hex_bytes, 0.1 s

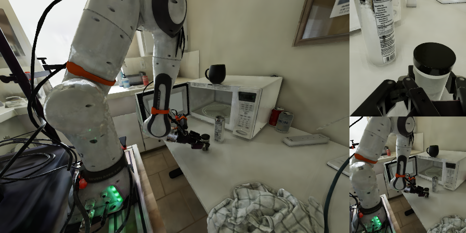R 137 419 546, 94 35 -2, -2 0 -100, 44. Camera 468, -4 42 91, 100 9 0

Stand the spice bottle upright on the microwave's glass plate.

8A57FB7878148027FDF4F
